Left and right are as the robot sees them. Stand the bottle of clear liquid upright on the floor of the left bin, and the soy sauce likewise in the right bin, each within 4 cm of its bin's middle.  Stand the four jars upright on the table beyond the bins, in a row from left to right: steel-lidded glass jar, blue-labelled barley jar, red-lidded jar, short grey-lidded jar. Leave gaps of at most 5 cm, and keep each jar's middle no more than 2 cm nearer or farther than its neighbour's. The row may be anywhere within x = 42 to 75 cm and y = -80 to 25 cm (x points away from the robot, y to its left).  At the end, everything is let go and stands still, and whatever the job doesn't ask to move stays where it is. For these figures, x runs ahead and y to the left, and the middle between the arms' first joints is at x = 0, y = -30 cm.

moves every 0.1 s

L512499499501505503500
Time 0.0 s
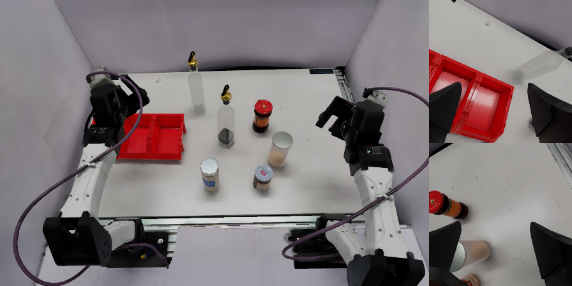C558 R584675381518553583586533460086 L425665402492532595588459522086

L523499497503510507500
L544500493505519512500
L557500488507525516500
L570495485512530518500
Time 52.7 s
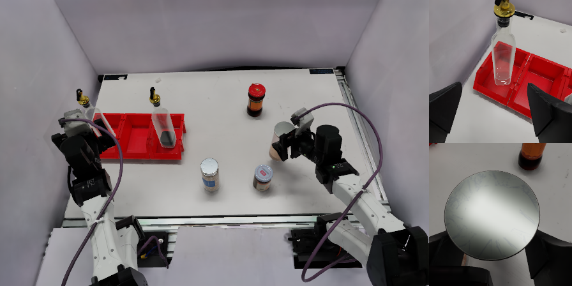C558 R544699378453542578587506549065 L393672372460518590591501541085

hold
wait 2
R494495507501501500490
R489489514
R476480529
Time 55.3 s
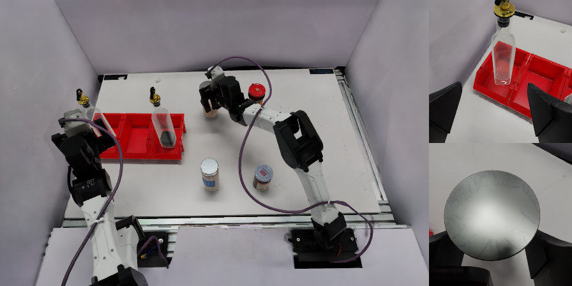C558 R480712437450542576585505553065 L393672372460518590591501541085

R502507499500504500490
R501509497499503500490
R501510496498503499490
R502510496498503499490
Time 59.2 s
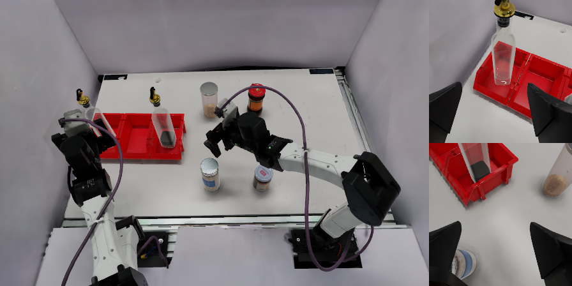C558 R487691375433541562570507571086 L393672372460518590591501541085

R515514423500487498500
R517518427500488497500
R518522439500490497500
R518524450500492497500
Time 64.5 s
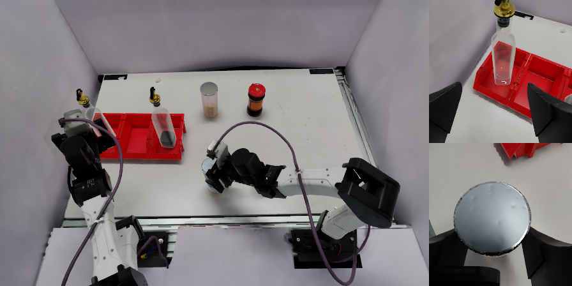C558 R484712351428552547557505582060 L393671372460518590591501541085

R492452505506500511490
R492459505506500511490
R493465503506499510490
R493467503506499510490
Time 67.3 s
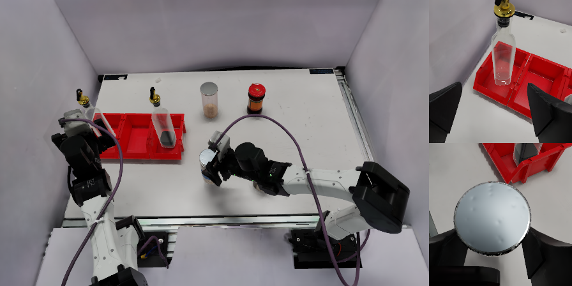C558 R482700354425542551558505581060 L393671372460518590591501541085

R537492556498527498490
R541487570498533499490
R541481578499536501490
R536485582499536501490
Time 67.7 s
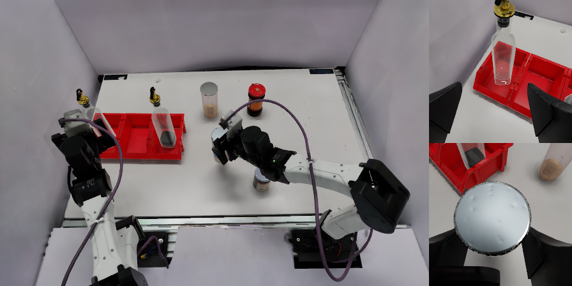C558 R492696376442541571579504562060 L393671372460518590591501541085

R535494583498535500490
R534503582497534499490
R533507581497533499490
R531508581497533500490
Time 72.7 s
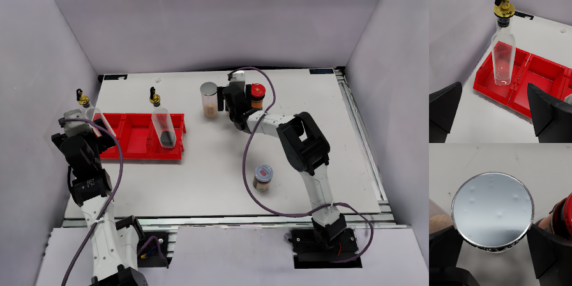C558 R506716440502543590600503496076 L393671372460518590591501541085

R494489486
R496479472500500501500
R497467461500500501500
R501458443499496501511
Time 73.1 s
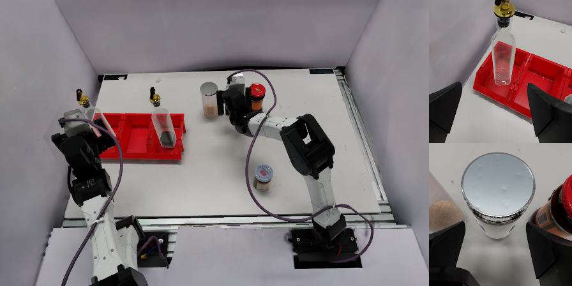C558 R506713432501545589600501499077 L393671372460518590591501541085

R505455431499493503511
R517473421495489502508
R521491418492485502500
R526511416488482499500
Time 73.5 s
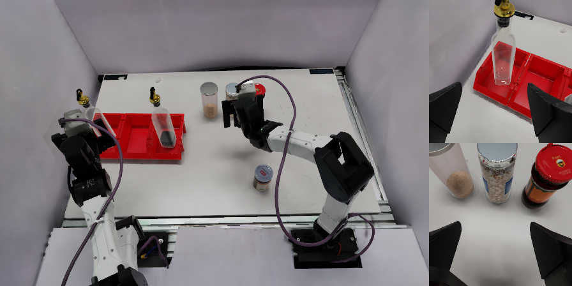C558 R512702408490547588600503509086 L393671372460518590591501541085

R528523413485480497500
R528526411484479495500
R529526410484478494500
R529525411484477493500
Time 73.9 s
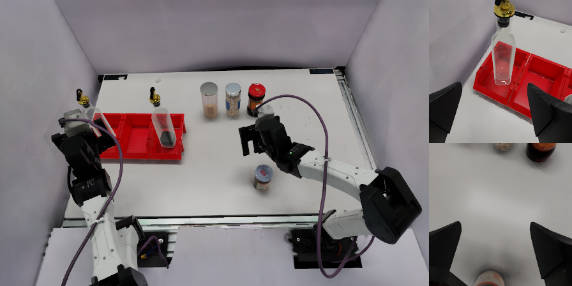C558 R523706381476558578596503527086 L393671372460518590591501541085

R531528411484477492500
R531528414484477491500
R531529415484477491500
R526527426486479491500
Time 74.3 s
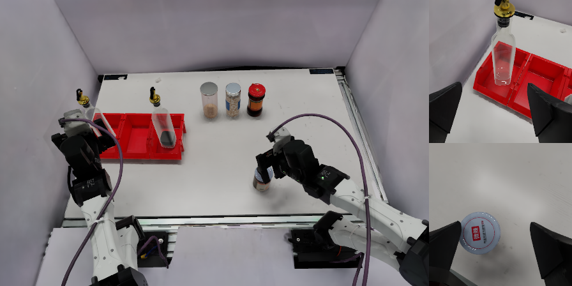C558 R533707360465563569590502543086 L393671372460518590591501541085

R522525435488481492500
R514524453491486493500
R508523466493489495500
R503523482494493496500
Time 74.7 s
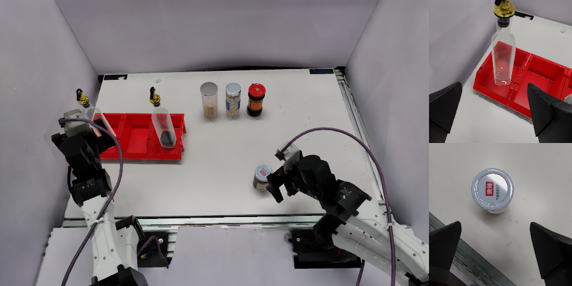C558 R538709344456565562583502556086 L393671372460518590591501541085

R500524492494496496500
R499519497495498497500
R498514499496499497500
R498508500
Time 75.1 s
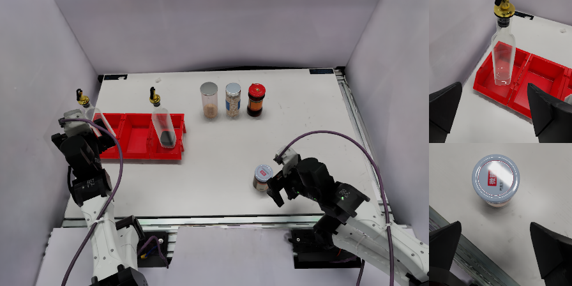C558 R539713342457569559581502558086 L393671372460518590591501541085

R497506501
R498505501
R498505501
R498504501
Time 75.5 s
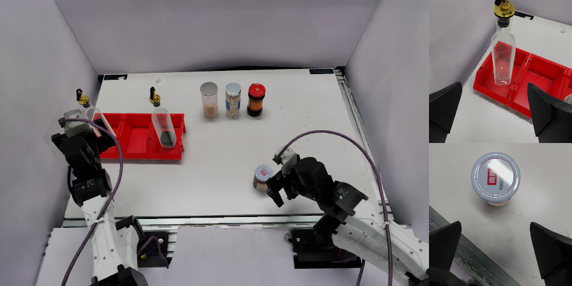C558 R538714342458570558581502558086 L393671372460518590591501541085

R498502501
R498501501
hold
hold
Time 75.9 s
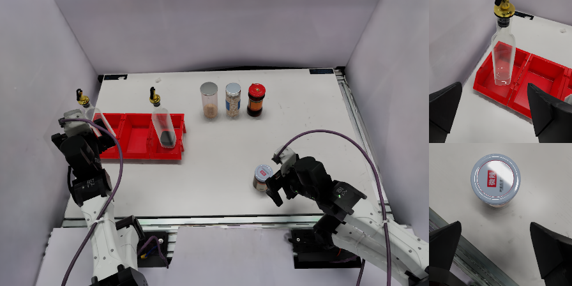C558 R538714343457570558581502558086 L393671372460518590591501541085

hold
hold
R490500510503499503500
R479499521507499507500
R473508528506499506500
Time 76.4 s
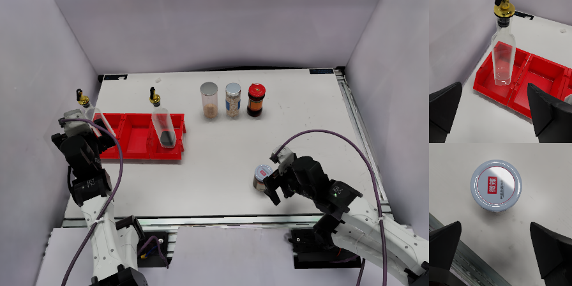C558 R536717345456569558581502558086 L393671372460518590591501541085

R470514531506500505500
R474515527504500504500
R479514523503500503500
R488508517502501502500
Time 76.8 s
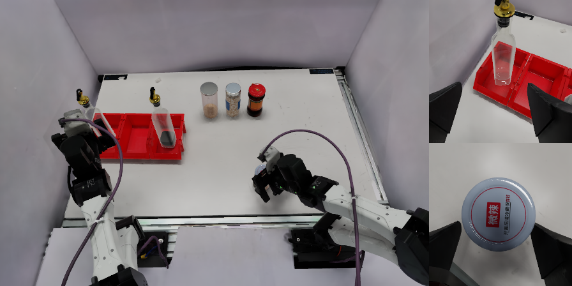C558 R530727350457572555580502560086 L393671372460518590591501541085

R492504512502501501500
R497501508
R499499506
R501497505
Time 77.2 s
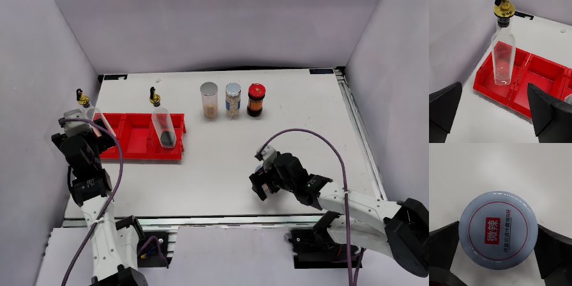C558 R528728352457571556580502560086 L393671372460518590591501541085

R501498504
R502498503501502500487
R502499502501502500487
R502499502500502500491
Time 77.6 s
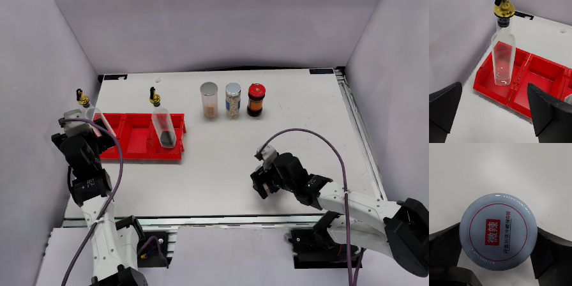C558 R528728352457571556580502560074 L393671372460518590591501541085

R502499502
R502499502
hold
R500499501500500500460
R500499501500500500460
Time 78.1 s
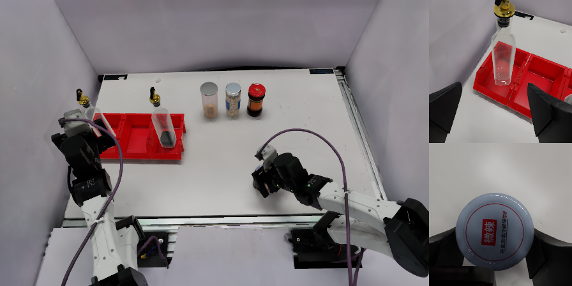C558 R528728352457571556581501559061 L393671372460518590591501541085

R500499501500500500460
R500499500500500501460
R500499500500500500460
R500499500500500500460
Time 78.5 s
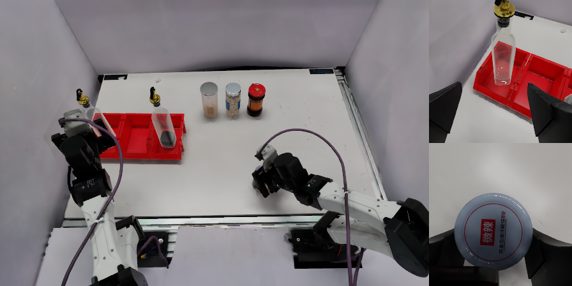C558 R528728352457571556580501559060 L393671372460518590591501541085

R502501498499500499490
R503504496498500498490
R505496494497500497490
R507489492495500496490
R506475493496500497490
R502462497
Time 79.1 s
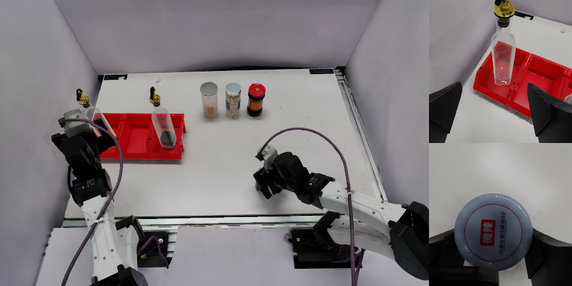C558 R531727350461576552581501559060 L393671372460518590591501541085

R495454506503500503490
R488450513508500507490
R487460514509500508490
R489470511507500507490
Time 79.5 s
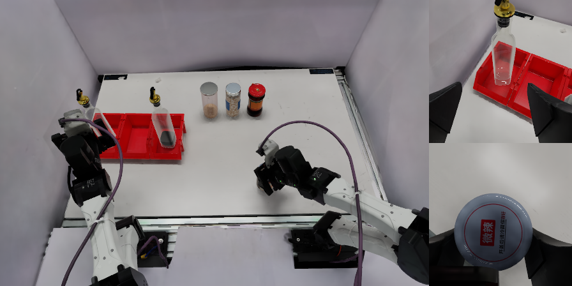C558 R531720350461576552581501559060 L393671372460518590591501541085

R491475510506500506490
R490475510507500506490
R489474511507500507490
R489473512508500507490
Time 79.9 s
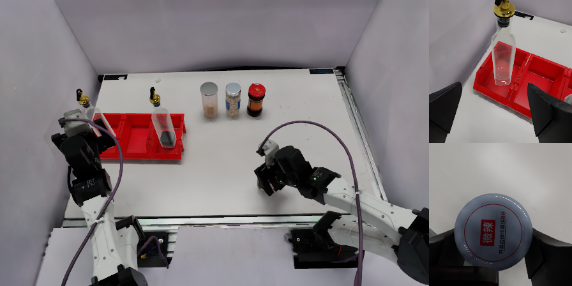C558 R531719350461576552581500559060 L393671372460518590591501541085

R489475511507500507490
R491481509506500506490
R494489506504500504490
R496496503
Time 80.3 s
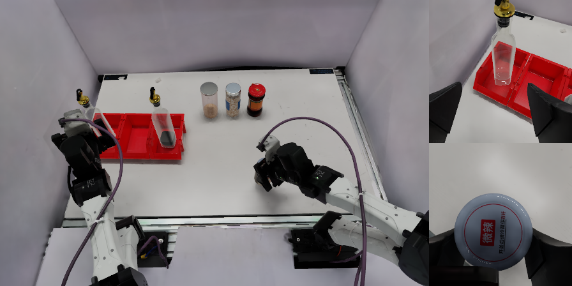C558 R529714352458571556581501559060 L393671372460518590591501541085

R498498501
hold
hold
hold
R502498509
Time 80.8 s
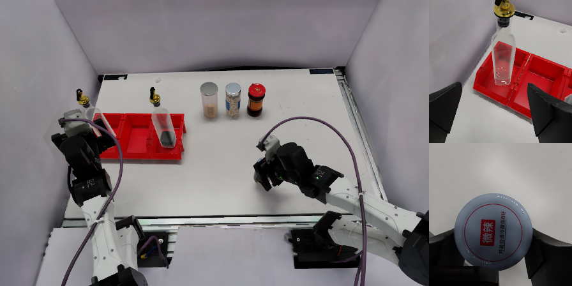C558 R528714353457571557581502559060 L393671372460518590591501541085

R505495517501499501490
R512491537502501501490
R517489553503502500490
R520490567502502499490
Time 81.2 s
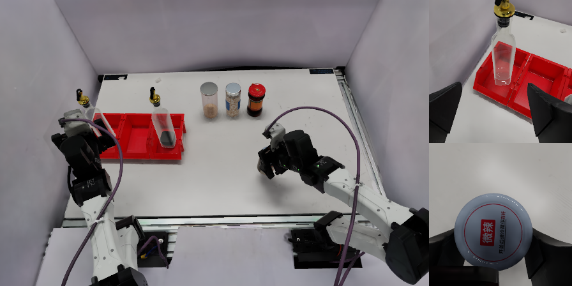C558 R533711365460570559585504553060 L393671372460518590591501541085

R521491574503501499490
R520495576502499499490
R520499575501498499490
R519502574500497499490
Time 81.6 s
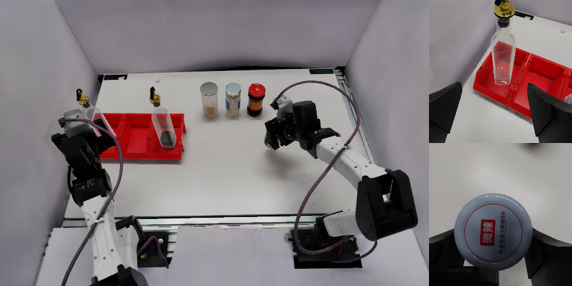C558 R541709390465570562589503546060 L393671372460518590591501541085

R519504573499496499490
R518506571499495499490
R518508569498495499490
R517511566498495499490
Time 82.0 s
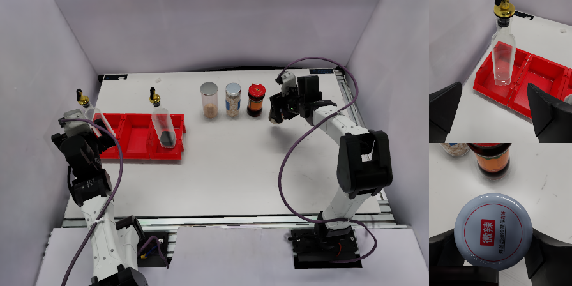C558 R548709418467569564590502544060 L393671372460518590591501541085

R516515562497495499490
R514524552497496500490
R512532543497496500490
R507538524496496500490
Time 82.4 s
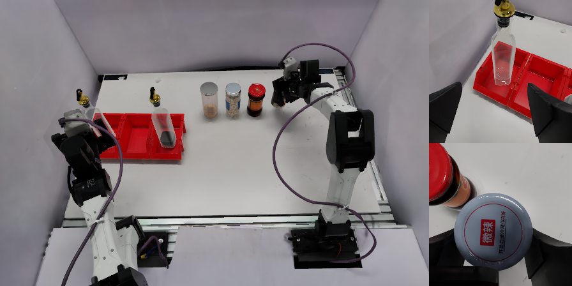C558 R553714438468568566590501543060 L393671372460518590591501541085

R503538513497496500490
R500532503498496500490
R498524499499496501490
R495520496499495501490
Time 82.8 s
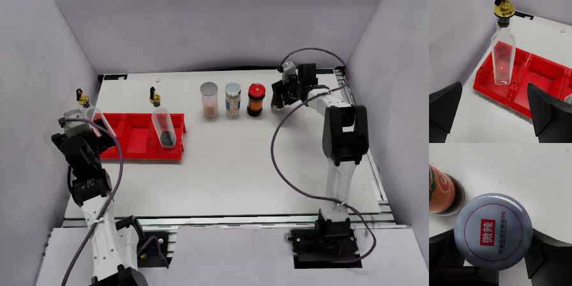C558 R553721441468569565590501543060 L393671372460518590591501541085

R492523491497494501490
R493525488496495500490
R493525486495495500490
R494524486494495500490
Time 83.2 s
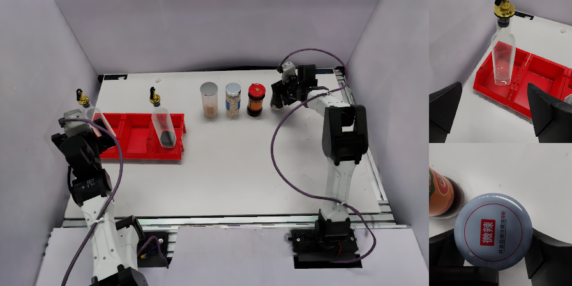C558 R553722442467568566590501544060 L393671372460518590591501541085

R495521487495495500490
R495520488495495500490
R494519488495495500490
R495517488495496500490
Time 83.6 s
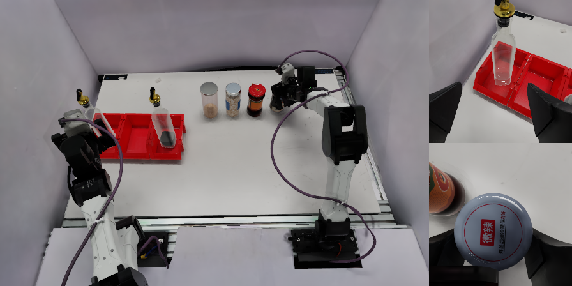C558 R552725441466569564589501546060 L393671372460518590591501541085

R497514490496498500490
R499508493497499500490
R499502497
hold
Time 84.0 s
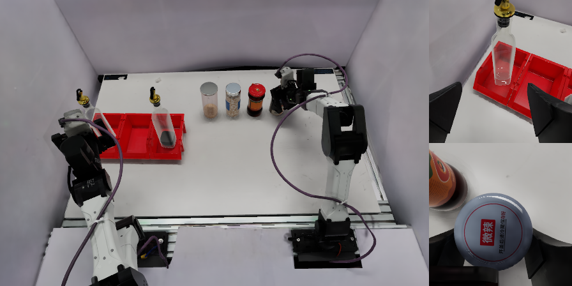C558 R552727439465570562588502547060 L393671372460518590591501541085

hold
R500500499499500500517
R501500499499500500517
R501500499499500500516
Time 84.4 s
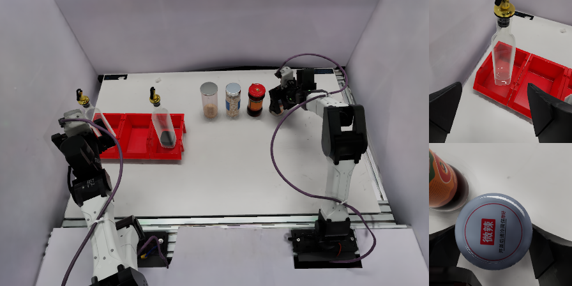C558 R552727439464570562588503548075 L393671372460518590591501541085

R502501499
R502501498
R502501499
R502501498
R502502498
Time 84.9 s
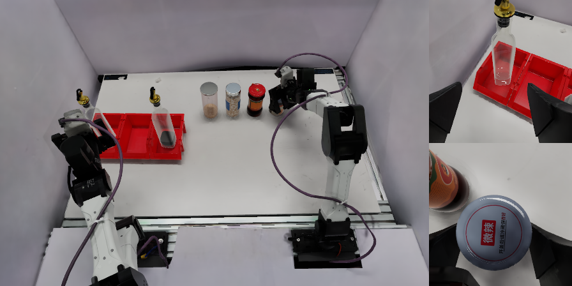C558 R552727439464569562588503548076 L393671372460518590591501541085

R502503497
R507500493
R512496490498501499500
R516488481
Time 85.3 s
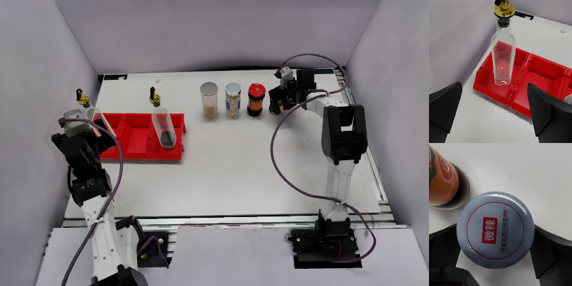C558 R552727438464571561587503548076 L393671372460518590591501541085

R519480472498500500500
R525467462
R527457458
R524459460500500501510
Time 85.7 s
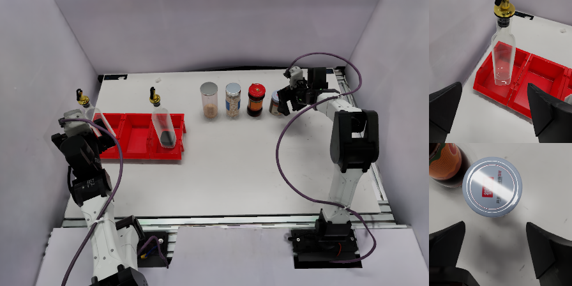C558 R560718430466571561588502547077 L393671372460518590591501541085

R519467464499499501510
R514480470498499501508
R510492473497499502500
R505499477496499502500
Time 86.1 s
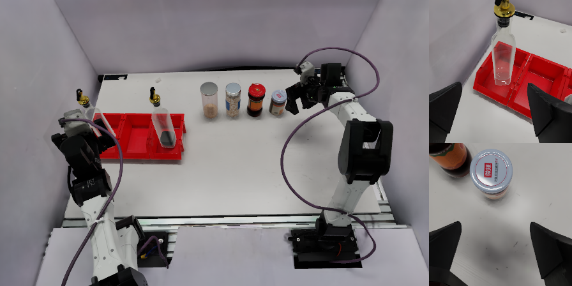C558 R565708424466570563589501547086 L393671372460518590591501541085

R500499482498498502500
R498498487
R498499489
R498500490
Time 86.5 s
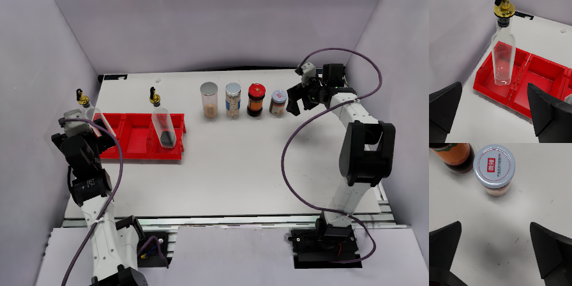C558 R565707422465570563588501547086 L393671372460518590591501541085

R499502490
R499502491
R499501493
R501499497
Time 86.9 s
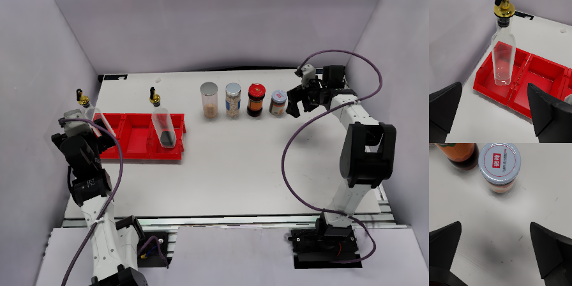C558 R564708420464570561588503548086 L393671372460518590591501541085

hold
hold
hold
hold
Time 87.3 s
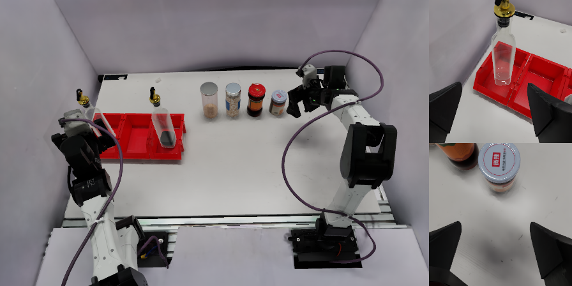C558 R565707420464570561588503548086 L393671372460518590591501541085

hold
hold
hold
hold
